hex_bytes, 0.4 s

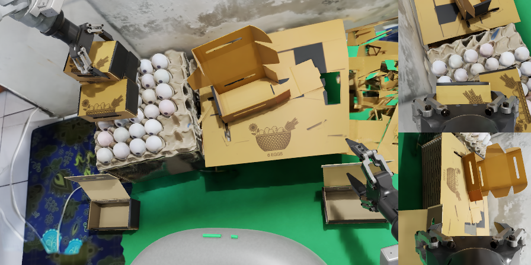R 75 739 198, -39 47 79, 0 -86 51, 96. L -465 674 494, 26 96 -5, -18 0 -98, 92. Camera 1006, -30 89 35, 95 32 0

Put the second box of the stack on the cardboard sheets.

8008008008008008000017EE7FD8067FD8017F3244
